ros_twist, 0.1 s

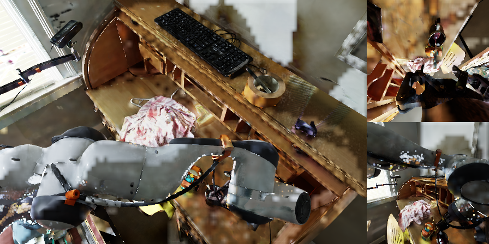R 548 -334 207, -5 60 -80, -99 -12 -3, 88. Camera 293 -465 978, 35 44 -83, 79 -62 0

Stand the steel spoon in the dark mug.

twist: {linear: {x: 0.000, y: 0.000, z: 0.000}, angular: {x: 0.00, y: 0.00, z: 0.00}}
gripper: {position: 0.088}
